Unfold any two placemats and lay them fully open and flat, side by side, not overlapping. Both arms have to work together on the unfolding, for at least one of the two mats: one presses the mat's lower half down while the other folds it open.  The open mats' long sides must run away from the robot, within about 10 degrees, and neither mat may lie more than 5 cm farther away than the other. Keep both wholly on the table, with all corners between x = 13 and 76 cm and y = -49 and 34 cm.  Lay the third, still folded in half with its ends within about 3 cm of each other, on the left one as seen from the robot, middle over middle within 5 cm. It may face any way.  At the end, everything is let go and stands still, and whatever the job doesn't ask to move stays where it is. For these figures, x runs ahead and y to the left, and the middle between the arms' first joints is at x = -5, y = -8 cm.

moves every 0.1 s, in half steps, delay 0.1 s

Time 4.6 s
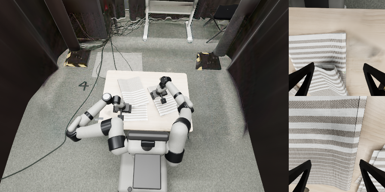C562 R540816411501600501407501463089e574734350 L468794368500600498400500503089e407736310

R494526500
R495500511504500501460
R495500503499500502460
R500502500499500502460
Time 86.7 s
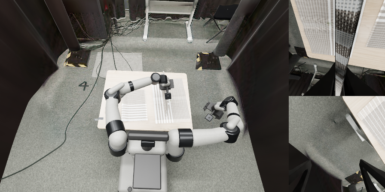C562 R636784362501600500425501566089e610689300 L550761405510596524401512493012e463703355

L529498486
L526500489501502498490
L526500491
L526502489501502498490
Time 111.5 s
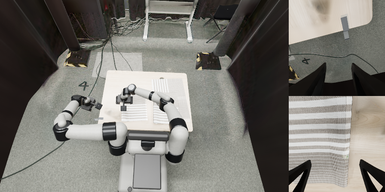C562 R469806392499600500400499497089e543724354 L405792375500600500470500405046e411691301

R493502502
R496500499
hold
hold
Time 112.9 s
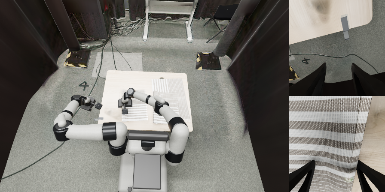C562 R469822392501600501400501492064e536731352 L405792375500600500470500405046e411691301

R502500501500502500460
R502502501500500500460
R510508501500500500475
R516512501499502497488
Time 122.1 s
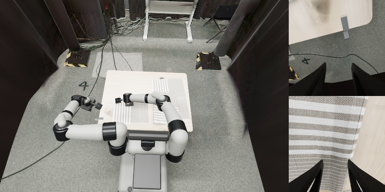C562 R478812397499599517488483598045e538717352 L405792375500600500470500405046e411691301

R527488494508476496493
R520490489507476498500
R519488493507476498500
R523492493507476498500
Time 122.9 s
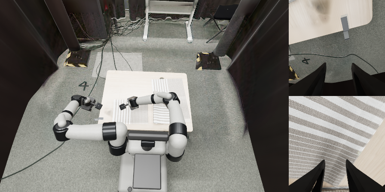C562 R486810390496598521460479589036e548708352 L405792375500600500470500405046e411691301

R521494488507476498500
R513492498506484500500
R515492498506486500500
R515490492506478500500
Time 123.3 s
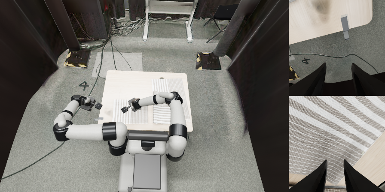C562 R489810386494597522448478583030e551705351 L405792375500600500470500405046e411691301

R519492485507476498500
R515492498506486500500
R512492495506484500492e518488495
R516492490506478500492
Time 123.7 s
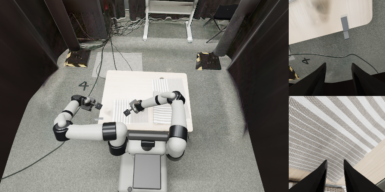C562 R491809383492597524437476574028e553701350 L405792375500600500470500405046e411691301

R520496481504476499500
R516494495504486499500
R512490495506486500500
R514492488506478500500
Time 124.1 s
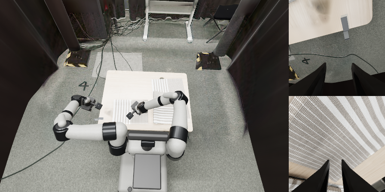C562 R495809380490596525428476565022e556698349 L405792375500600500470500405046e411691301

R520494481505474497500
R514492496504486499500
R504490501504492501492 L511502499
R503494499504490501492 L522504496500498500500
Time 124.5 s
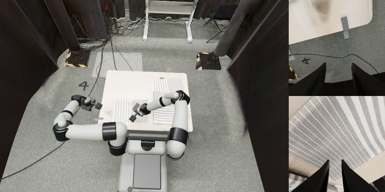C562 R498809376488596525420476555020e557695348 L405792375500600500470500405046e411691301

R506494495504488501500 L529506494500496500500
R509496497504490501500 L531506495
R507494498504490499500 L528504498502496501500
R508494496504490499500 L528504498
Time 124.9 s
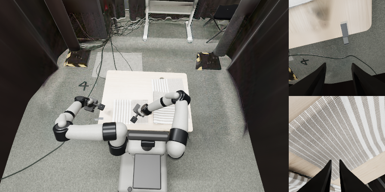C562 R499809375487596526417475550014e558694347 L410794373500600499472499404046e411691301

R506494494504488501500e518498497 L530504497502496501500
R506494494502488501500e520500496 L530504497
R510498495500492500500 L530504497501498498500
R507498492500492500500 L528504496501496498500
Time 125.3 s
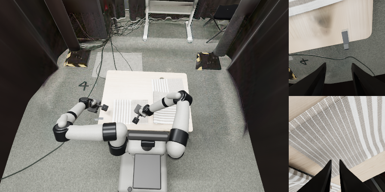C562 R500807374485595528413474543014e560693346 L416796372499600499475499403046e411691300

R507498492502490501500 L530504499
R509498492503490499500 L532506497502498501500
R508494496504490499500 L532506497502496501500
R506492495504488501500e516496495 L536506499
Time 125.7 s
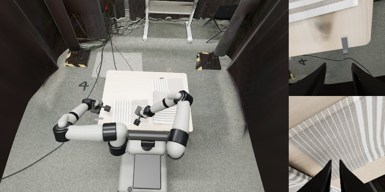C562 R501808371484595526411475538014e561692346 L420797370499600499478499402046e411691300

R508494494502488501500e520500496 L535506500
R510498495502492501500 L534506500501498498500
R505498497 L523504499
R504498493500494500494 L525502499
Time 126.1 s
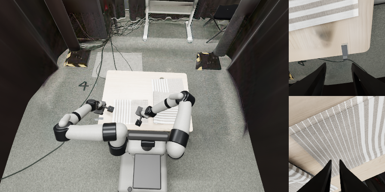C562 R503807371483595527409474531014e563691345 L426798370499600499480499402046e411692301

R506498494500490500494 L528504498500498500500
R507498490502488501500 L536506499
R508496496504490499500e520500496 L536506499503498499500
R508494496503490499500e523502494 L536506499
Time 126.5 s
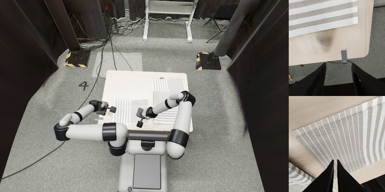C562 R504808368481595527407475525006e564691344 L430799369499600499481499402046e411692302

R509496497502492501500 L535506496501498498500
R507500490500490500500 L536506499
R508500488500490500500 L535508496500498500500
R507498492502490501500 L537508495500496500500
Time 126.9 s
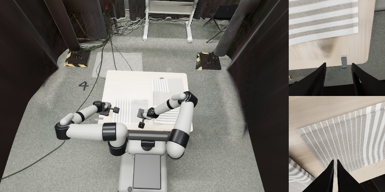C562 R505808367481595526405475520006e566691344 L436801368499600500484500401046e411693303

R506498494502490501500e520502496 L537508495
R506498495502490501500e525506495 L535508496
R508498494502492501500 L535508496501498498500
R508502488500490500500 L535508494
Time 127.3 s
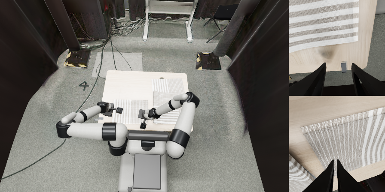C562 R506807366479594527404475513006e568691343 L442802368499600501486500401046e412695305

R507502490501488498500 L536510490499498497500
R508500494503490499500 L536510490
R506498495504490501500e523506494 L536510492498498499500
R503496497502492501500e529510494 L525508495
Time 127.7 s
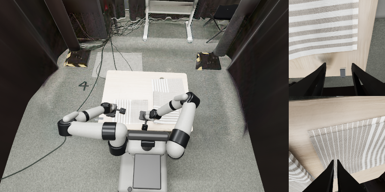C562 R508808364478594526403476506006e569691343 L447803367499600500488500401046e412696308

R509502492500496500494 L525508495501498498500
R510506486500496500494 L530508492
R512506483500494500500 L537510488
R512506487e525512495 L538510491498498499500
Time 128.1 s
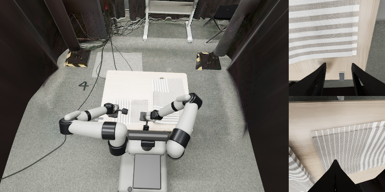C562 R509808362478594526403477502000e573692342 L452804366499600501490501401046e412698310

R508504488499494502500e529514494 L536510492
R512508487500496500500 L538510493499498497500
R513508485500494500500 L536508492
R512508483500494500500 L533508494501498498500
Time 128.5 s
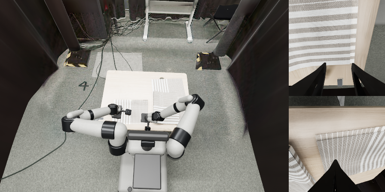C562 R511810360477594526403476498000e576693341 L458806364499600500492500400046e413701314

R506502494e525514493 L525504495
R505504491e531520493 L523506494
R512510489 L522504496500498500500
R514514483 L529506494
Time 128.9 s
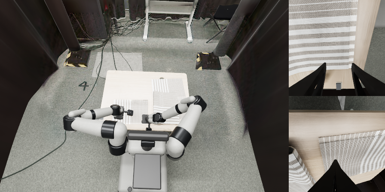C562 R512811358476593526403476496000e579696340 L461807364499600500494500400046e413703316

R510512486 L529506494
R507508492e525522493 L522504496
R507508492e530524490 L521502498500498500500
R509510492 L520502498
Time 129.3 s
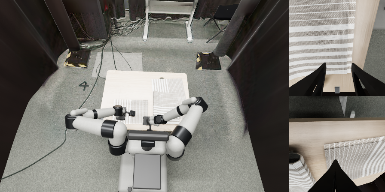C562 R514813356476594526403476496000e582698340 L465808362499600500495500400046e414706319

R507508490 L521502498
R505506491 L517502499
R507506492e524518491 L517502499
R506506494e529522488 L516502501501498498500
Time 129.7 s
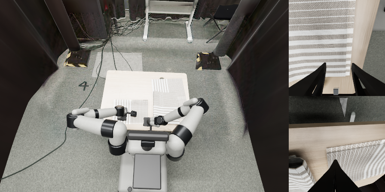C562 R515814354476594525403476496000e584701339 L467809362499600500495500400046e415707321

R508506494 L516500501
R507506492 L517500499e509498513
R505506491 L517500499e510496514
R505508489e522518490 L516500503
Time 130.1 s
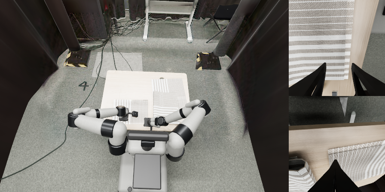C562 R516815353476594526403476497000e588703337 L471809361501600499496499400046e416709322

R505506489e525522487 L509500505
R507506492 L511502499
R508506494 L513502500500498500500
R506504495 L511502499
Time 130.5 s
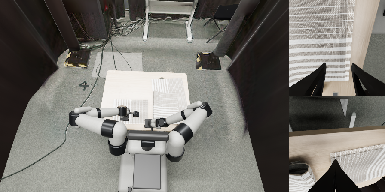C562 R517817352476594526403476497000e591706336 L472810361500600500496500400046e417709324

R505504497e513512491 L509502499
R503504497e513512491 L506500502
L505498504
L503498503
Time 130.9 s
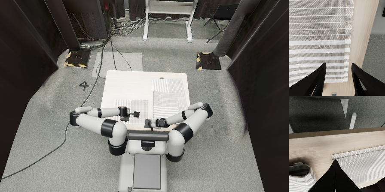C562 R518817351476594526403476497000e592708335 L473810361500600500497500400046e417710324

L503498503
hold
hold
hold
hold
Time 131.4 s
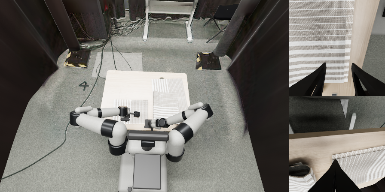C562 R518817351476594525403476497000e592708335 L473810361500600500497500400046e417710325

L503510499
L503520497
L502526492
L500524492500498500500
L502520492
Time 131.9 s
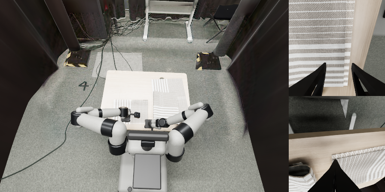C562 R518817351476594525403476496000e592708335 L474813360501600500497500400046e417712326

L502518494
L501516498
L499516497
L499514497
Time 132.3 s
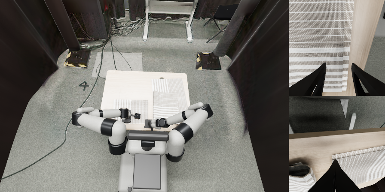C562 R518817351476594525403476496000e592708335 L475816359501600500498500400046e418715326

L501512498
L501512498500498500500
L501512498
L499508497
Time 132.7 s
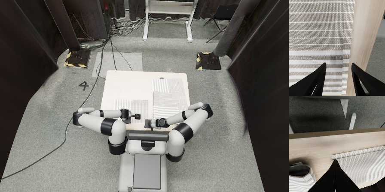C562 R518817351476594525403476496000e592708335 L475818359501600500499500400046e418717327

L498508499
L497510501
L498512499
L500512500
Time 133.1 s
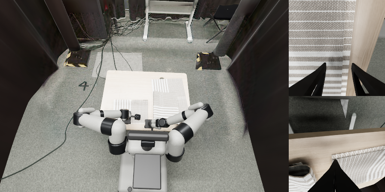C562 R518817351476594525403476496000e592708335 L475820359501600500499500400046e418718327

L500508500
L500508500
L500508500
L500510500
